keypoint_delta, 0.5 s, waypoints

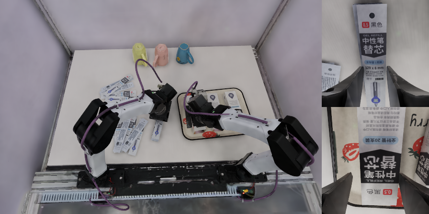R 159 858 364, -9 86 50, 99 1 16, 73. L -14 867 383, 10 95 30, 97 -3 -24, 34. Camera 907, -1 89 46, 100 1 0

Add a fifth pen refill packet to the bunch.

R504510495511508493503504491 L500503499488502506498498503
